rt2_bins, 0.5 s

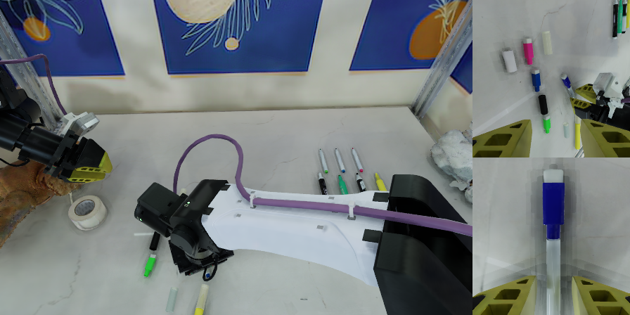R 279 98 13, 23 7 -97, 33 -94 1, 25. L 407 289 141, 0 -74 -67, -18 -66 73, 34. Camera 40 38 560, 68 -3 -73, -4 -100 0

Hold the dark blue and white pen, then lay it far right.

0 130 123 154 137 129 123 255 127 118 128 125 131 126 161
